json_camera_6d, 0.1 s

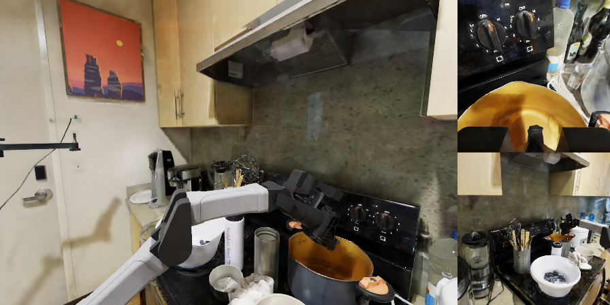R 290 268 531, 83 51 22, 19 12 -97, 12. Camera 517, 0 -99 -12
{"arm": {"position": [0.290, 0.268, 0.531], "rotation": [0.522, -0.853, -0.003, 0.190, 0.120, -0.974], "gripper": 0.012}}

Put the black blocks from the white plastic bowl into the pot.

{"arm": {"position": [0.308, 0.336, 0.543], "rotation": [0.584, -0.812, -0.020, 0.141, 0.125, -0.982], "gripper": 0.000}}
